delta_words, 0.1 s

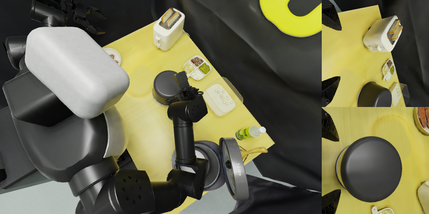R 81 822 308, -24 88 41, 88 2 47, 92. L -305 710 689, 80 60 2, 4 -2 -100, 92. Camera 979, 0 96 28, 100 0 0

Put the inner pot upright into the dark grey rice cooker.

R right 13 down 2 near 3 tipnear 1 tipright 2
